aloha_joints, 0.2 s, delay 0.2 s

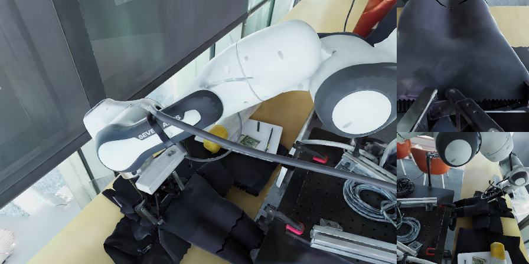R joints 19 69 6 -56 5 93 19, 553 281 85, -56 -2 -83, -3 100 0, 68. Camera 298 551 747, 40 -60 -69, -83 -55 0
[0.327, 1.209, 0.106, -0.970, 0.095, 1.617, 0.328, 0.76]

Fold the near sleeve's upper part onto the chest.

[0.325, 1.192, 0.108, -0.989, 0.099, 1.607, 0.333, 0.76]
